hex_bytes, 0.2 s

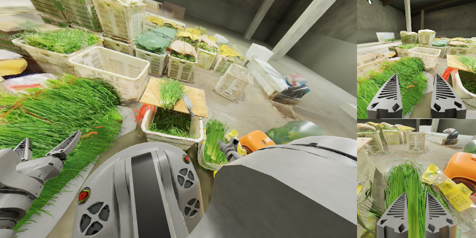R 553 701 379, 36 65 67, 89 -1 -46, 63. L -362 414 173, -37 36 86, 92 2 39, 119. Base. Head -25 54. Camera 959, 17 77 62, 98 -22 0

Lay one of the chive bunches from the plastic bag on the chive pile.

7F97EF800800800800772800800800800800800025800800800800800
